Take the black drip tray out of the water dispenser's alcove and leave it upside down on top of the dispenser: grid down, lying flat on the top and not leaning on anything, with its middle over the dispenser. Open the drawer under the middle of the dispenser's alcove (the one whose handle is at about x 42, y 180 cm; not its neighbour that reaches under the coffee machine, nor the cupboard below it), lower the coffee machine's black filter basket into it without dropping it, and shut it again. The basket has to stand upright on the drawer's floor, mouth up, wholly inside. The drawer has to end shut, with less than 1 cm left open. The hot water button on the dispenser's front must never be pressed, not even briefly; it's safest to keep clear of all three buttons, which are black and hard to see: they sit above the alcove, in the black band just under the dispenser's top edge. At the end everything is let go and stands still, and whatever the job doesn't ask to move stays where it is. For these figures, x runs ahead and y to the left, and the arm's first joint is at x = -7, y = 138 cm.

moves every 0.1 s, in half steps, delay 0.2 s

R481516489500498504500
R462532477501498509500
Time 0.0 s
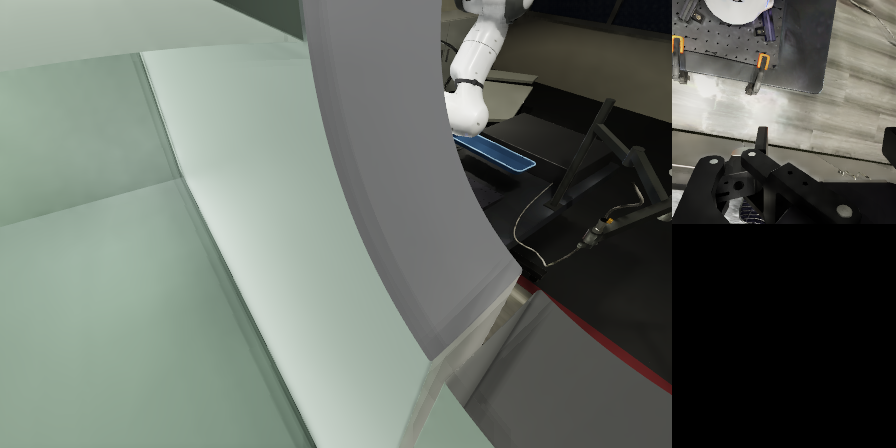C541 R545591453536593500567474431088e608532532

R442550466499496513500
R431562463501494516500
R426566462502494515500
R445550473503494512500
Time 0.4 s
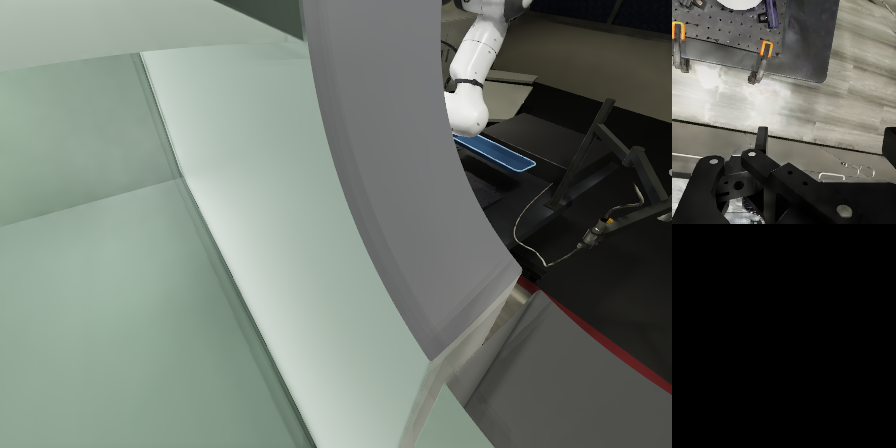C541 R540595449532595499568476431088e606531530

R445548473501494513500
R441550471501492516500
R434556467501492521500
R450546477502492515500
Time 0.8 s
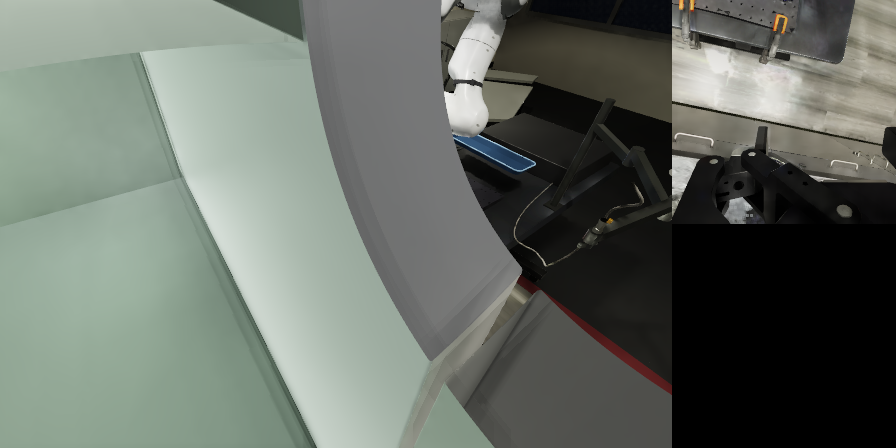C541 R531603444527596499570480432088e601528525

R452550474502492518500
R447554470501492521500
R441562464500490526500
R458550475501492521500
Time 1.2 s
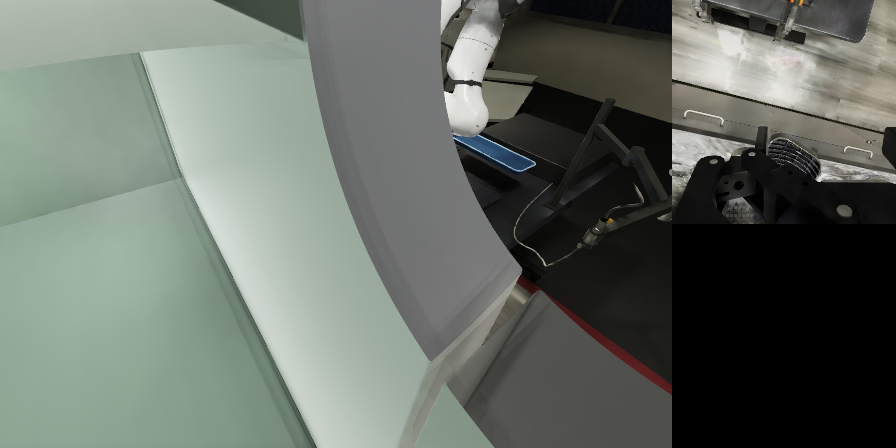C541 R523610439519598500573485433088e597527521

R461554473502492525500
R461558468502490529500
R459562465500490533500
R467572459501490539500
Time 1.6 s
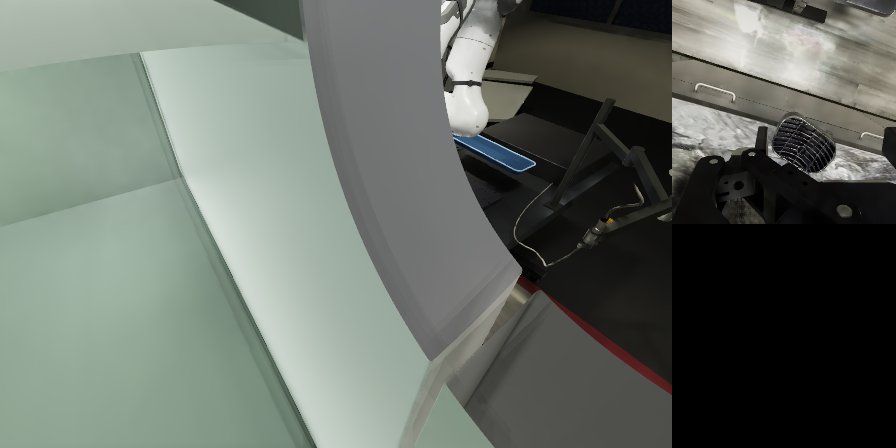C541 R516618433508600500576493436088e595526517

R472578456500492545500
R483558470501494535500
R494554473499494536500
R495552474498492542500
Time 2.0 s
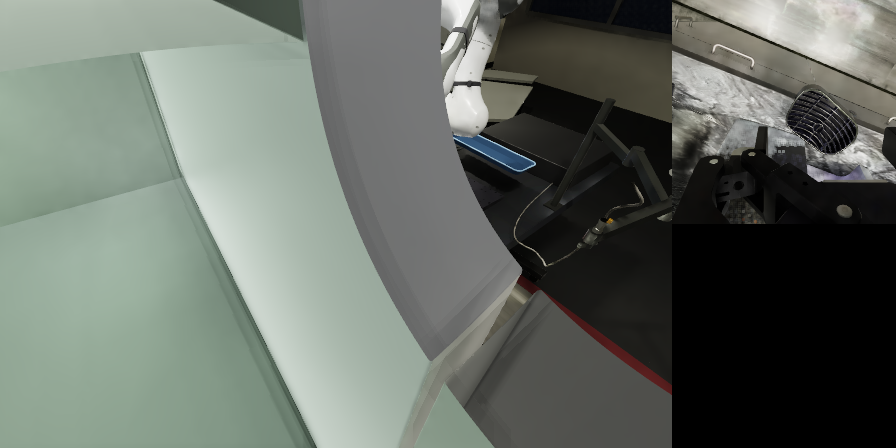C541 R511628426490599499580508440088e594525514

R502554473498492549500
R513560473497490552500
R522560474497490552500
R524556475496490553500
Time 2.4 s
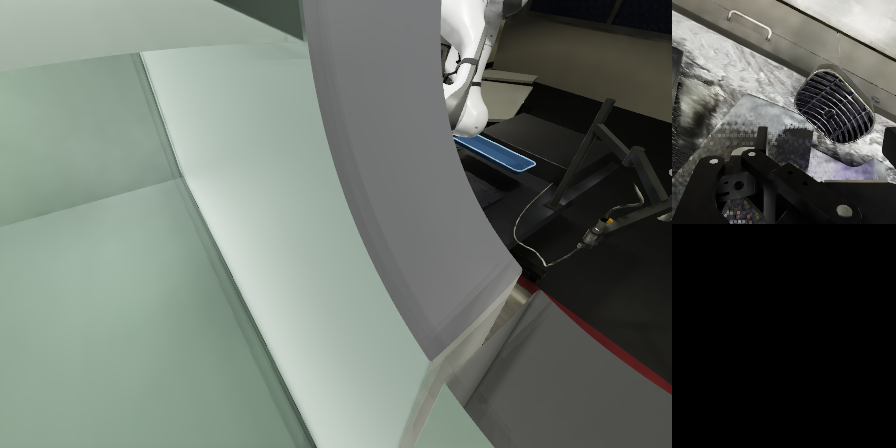C541 R511636420469595498579524444088e595525511

R516538485498494537500
R515534486497494533500
R507528486496494531500
R505528482496494531500
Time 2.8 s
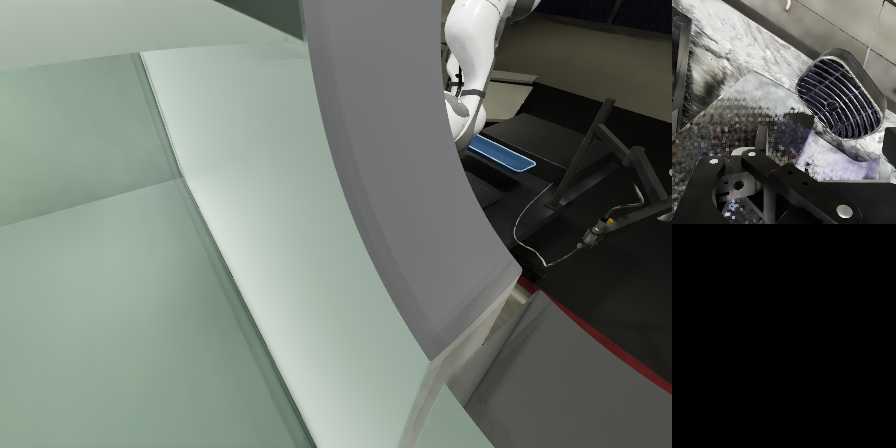C541 R515644416448585495575543449088e599526505

R505522490497496521500
R505520490497498518500
R504514491496498517500
R502514489496496517500
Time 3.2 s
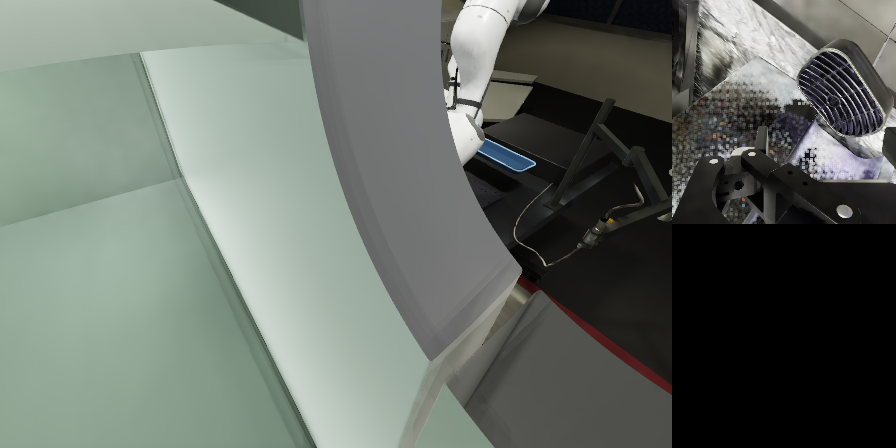C541 R516648414437578493570552451088e601527500

R501512487496498517500
R500510488496498517500
R499510487497498518500
R496506486499498517500
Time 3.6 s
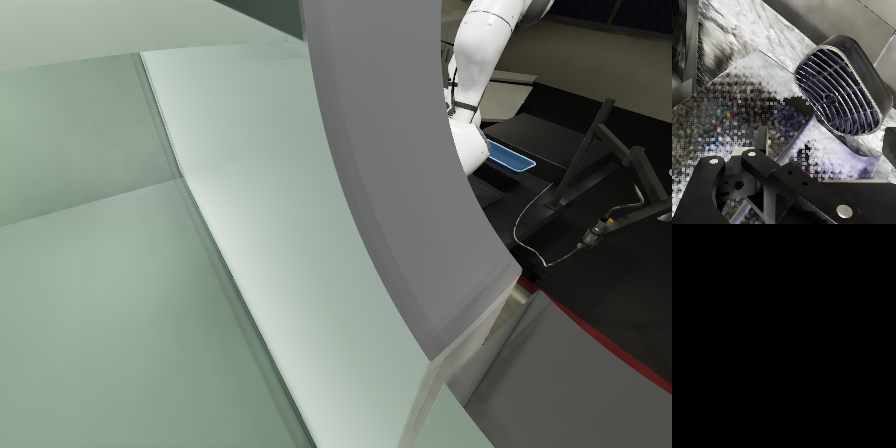C541 R518651412432572490567557452088e601527497

R494502487499500513500
R492496488498502508500
R489494490
R487492491
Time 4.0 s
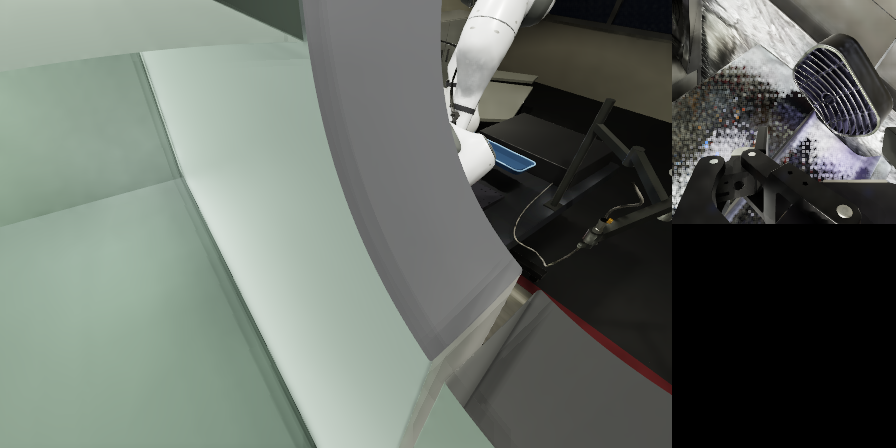C541 R519653412427568489564561453088e601527495

R488492493
R488492493
R491494494
R495498496
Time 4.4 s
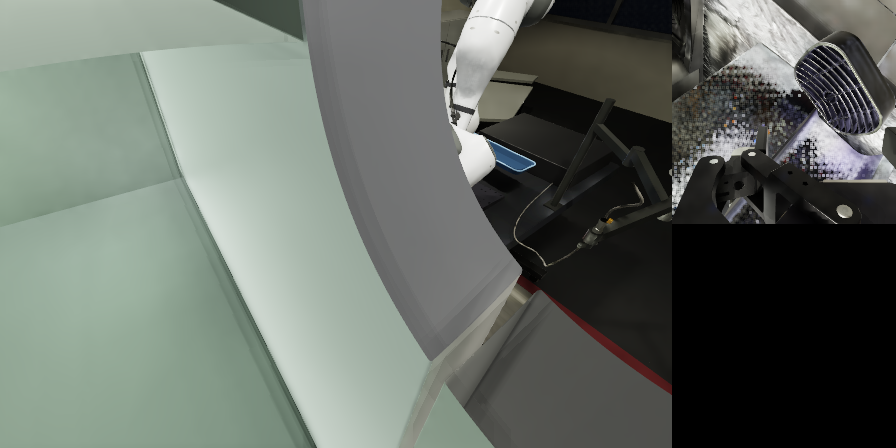C541 R519653411427567489563561452088e600527494

hold
hold
hold
hold
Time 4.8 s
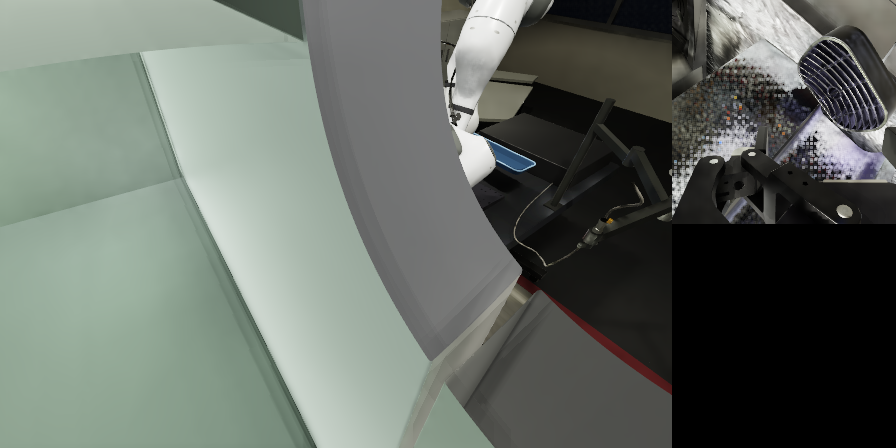C541 R518652411426566489562562452088e599527494

hold
R503508501504496507500
R504518502507492515500
R508536502512486526500
R513548501515482531500
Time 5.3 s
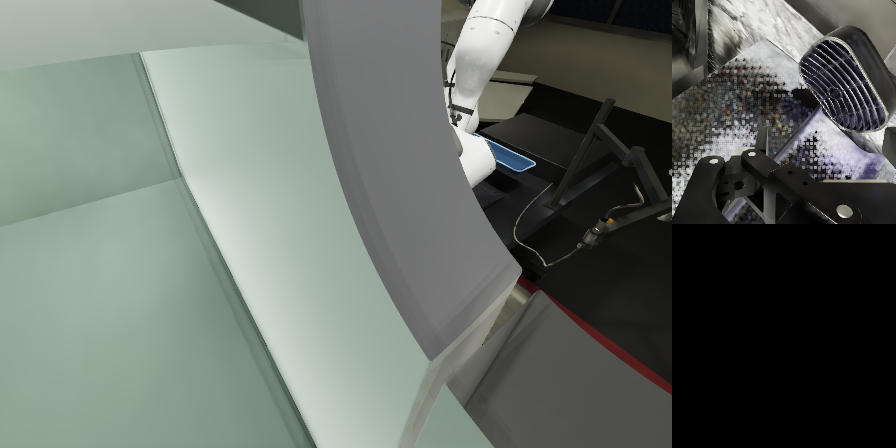C541 R518652411424565489561564453088e598527493

R515560502516480532500
R518570503518480531500
R522580505518482529500
R526594507521482525500
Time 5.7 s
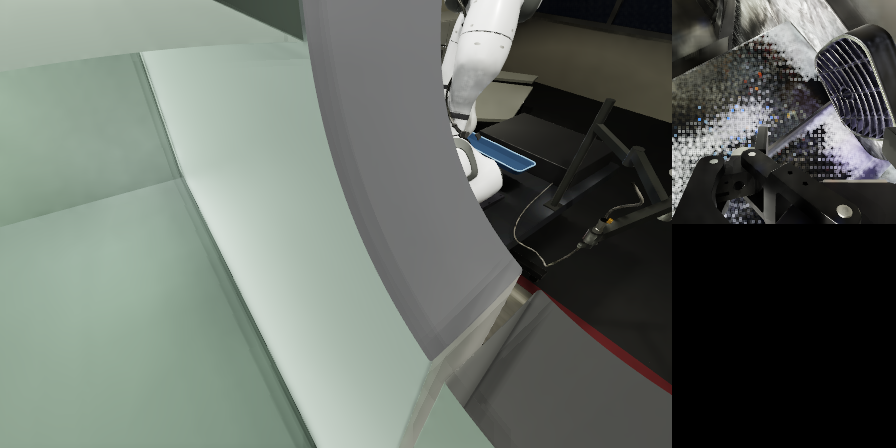C541 R518655411413547485549579464088e587528488

R531606511523482525500
R532608517527482528500
R531602518529482534500
R528592518528482537500
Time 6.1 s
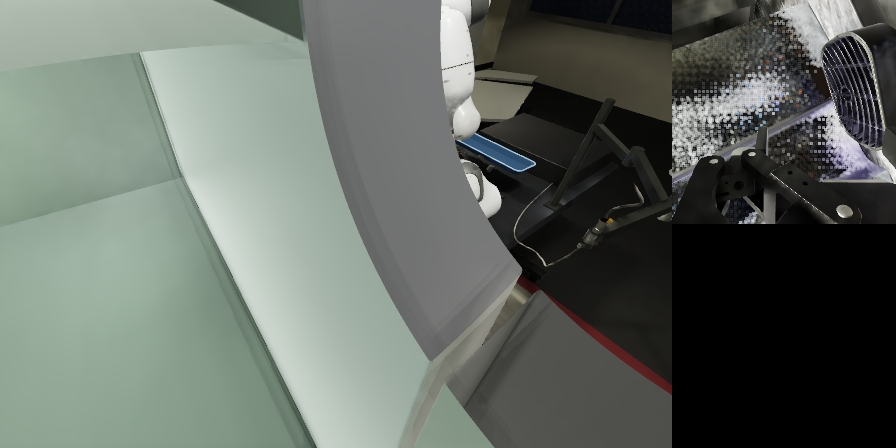C541 R519662409407531479536589473088e557536478

R520584513528482539500
R516580511529482541500
R496578505529482541500
R477576498530482543500
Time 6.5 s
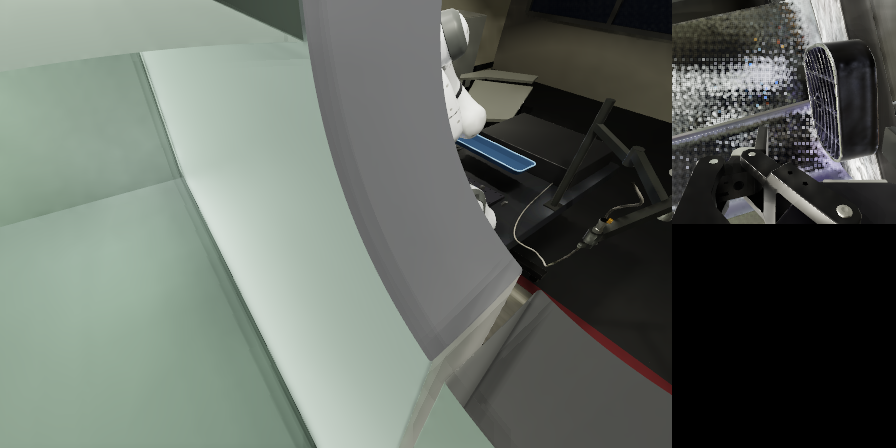C541 R522672410405516472520597485088e545554461

R474558500525488532500
R465540497521494522500
R461522494518498513500
R457508489516498511500
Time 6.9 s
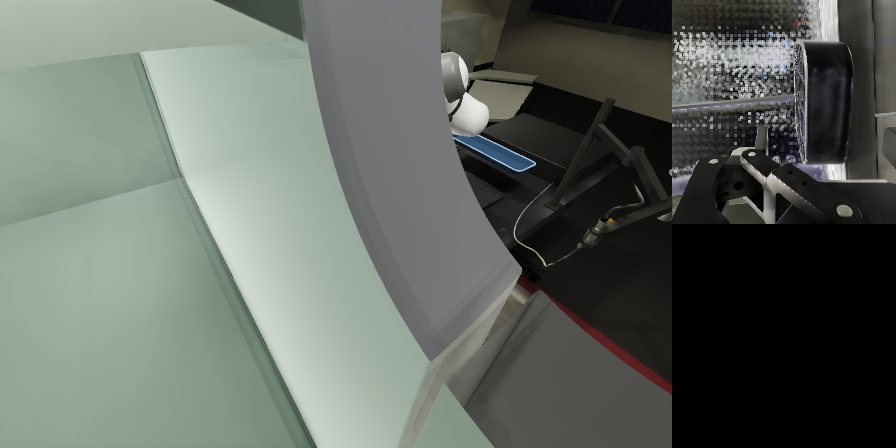C541 R521682409407502464505600493088e545569448

R460504493514498507500
R465506497515498505500
R471510499515500502500
R473508503515500502500
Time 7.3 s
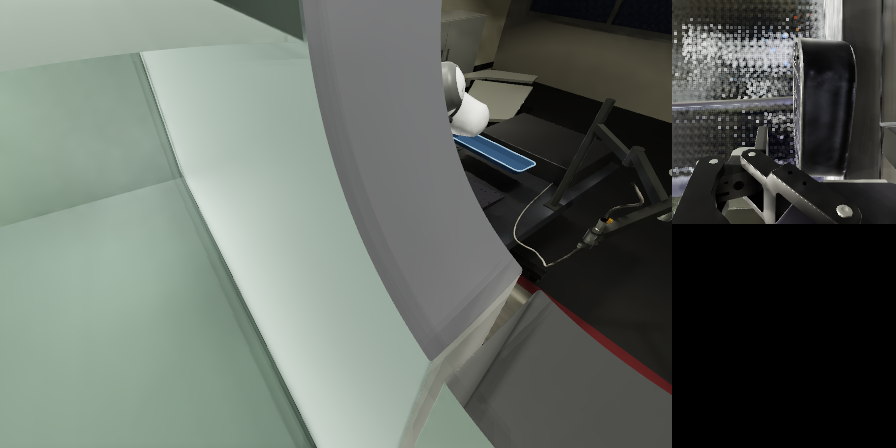C541 R515683407407498464501600494088e544572447

R476508503515500502500
R476508503515498502500
R474508505515498502500
R480506506515500502500
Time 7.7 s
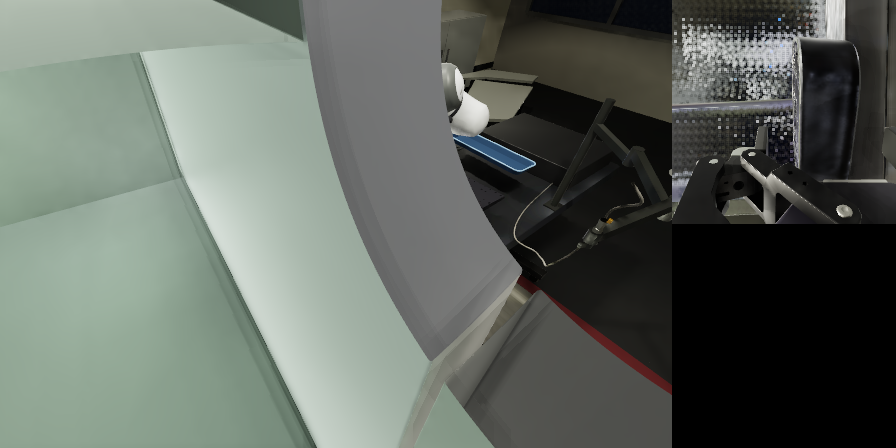C541 R512683405407497464500600494088e543572447

R485506510515500502500
R491504508514500500500
R492506510516500499500
R493506512516500499500
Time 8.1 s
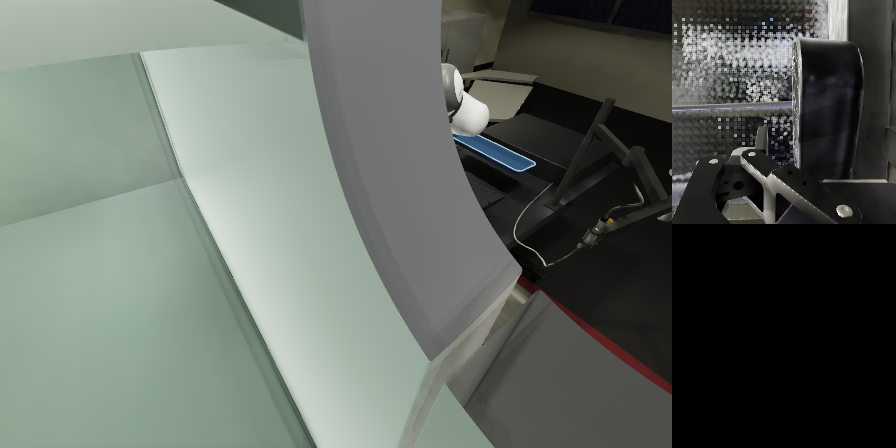C541 R510683405407497464499600494088e543572447

R493504512514500500500
R495500510513500501500
R498496508508498502500
R502494506
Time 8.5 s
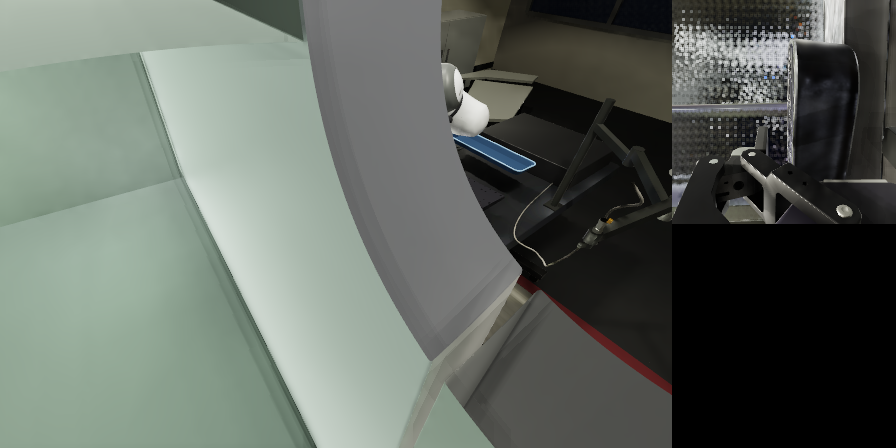C541 R510685405407499464500600497088e543572447

R506494506
R505496504
R504498502
hold
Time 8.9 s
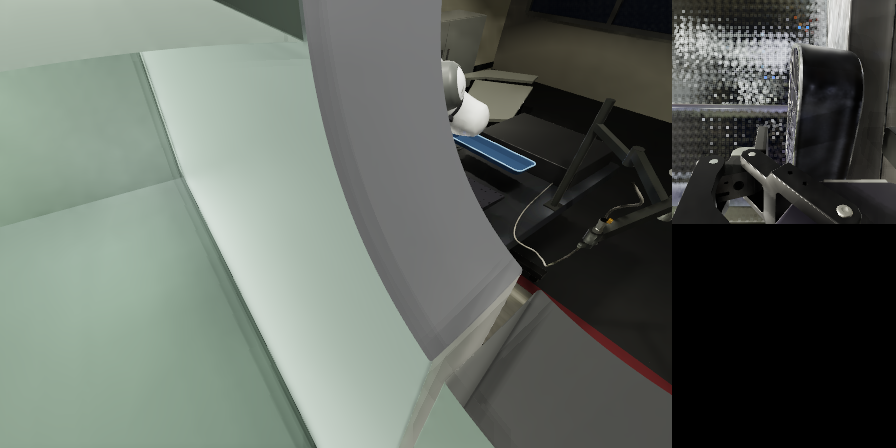C541 R509684406407499463499600501088e544570448

hold
hold
hold
R498502501499502498460
R498502501499502498460
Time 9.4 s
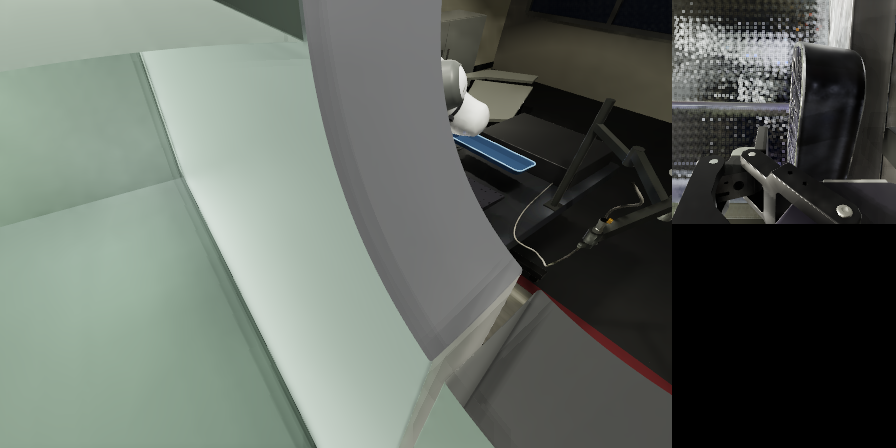C541 R510684406407499462499600501088e544570448

R498502501499502498460
R498502501499502498460
R498500501499502498460
R498500501499502498460
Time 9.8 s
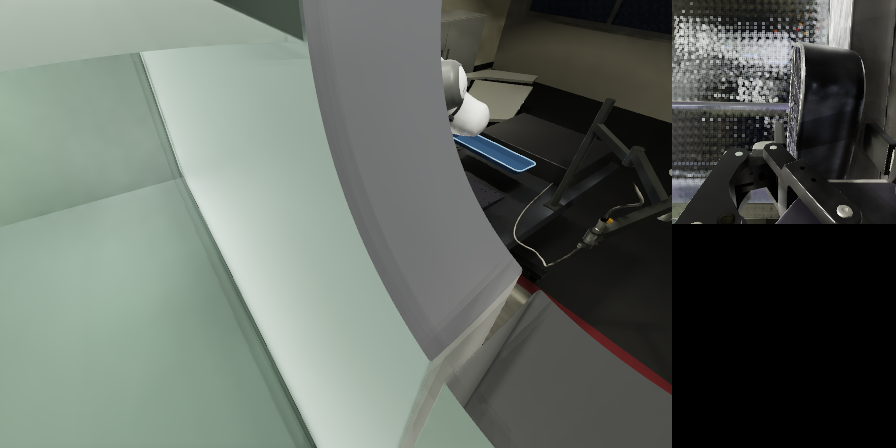C541 R510684406407499462499600501060e544570448

R498500501497502499460
R500502500497502499460
R500502500497502499460
R500502500498502501460
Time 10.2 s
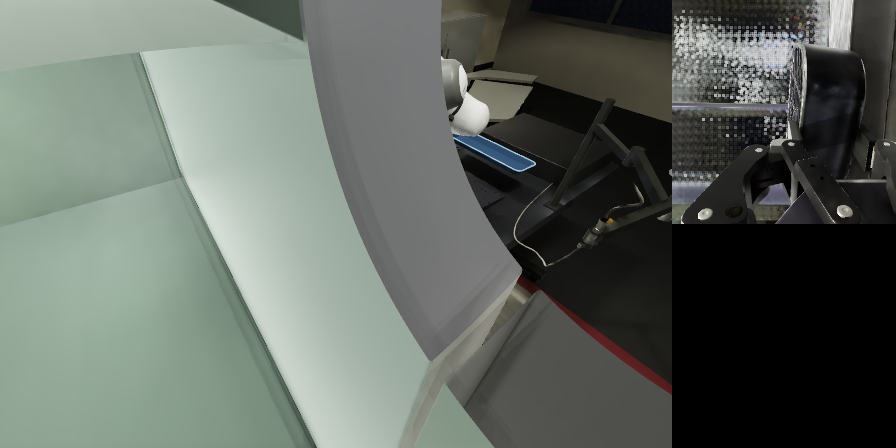C541 R509684406407500463499600501044e544569448

hold
hold
hold
hold
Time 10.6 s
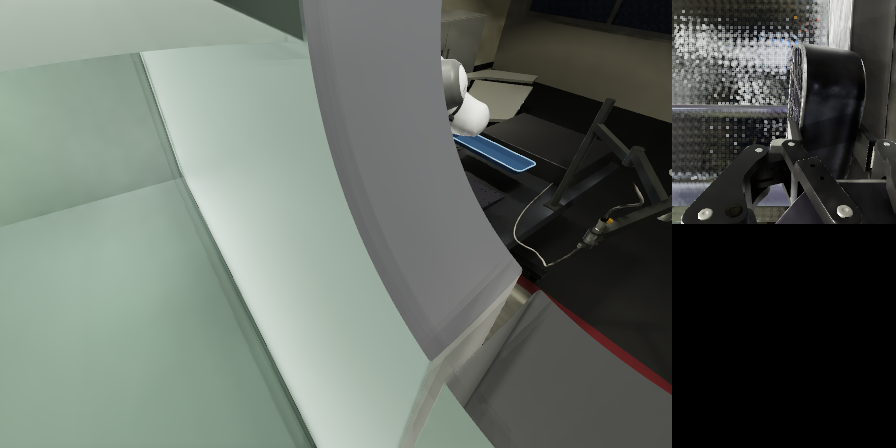C541 R509684406407499463499600500044e544569448

R503490501
R504478502
R505452504
R506426506
R504394510
R504374514
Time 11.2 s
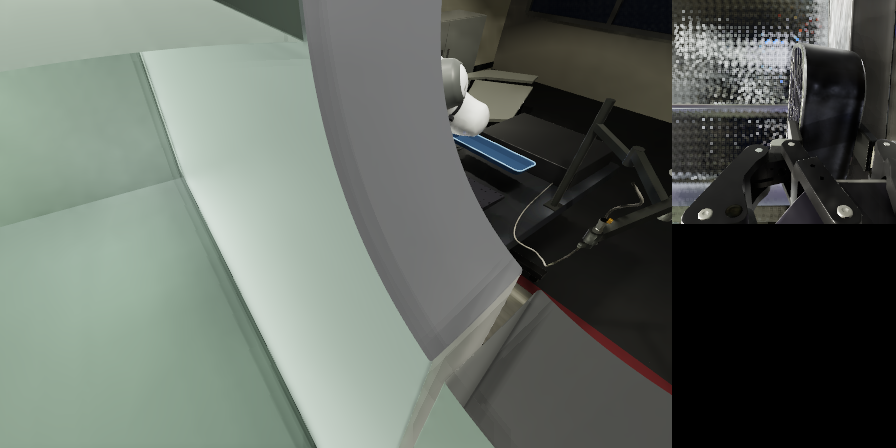C541 R510683406407499464500600500044e545568448

R502398515504496500490
R500426514507494500490
R498456515508494502490
R499476513508496502490
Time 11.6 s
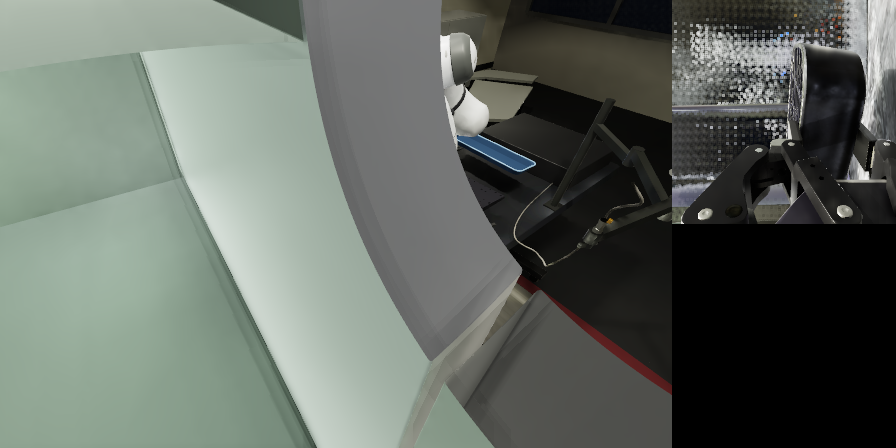C541 R511670406406499465500600497044e549558453

R499486510508496502490
R500490507507498500490
R499488506506498501490
R498488501
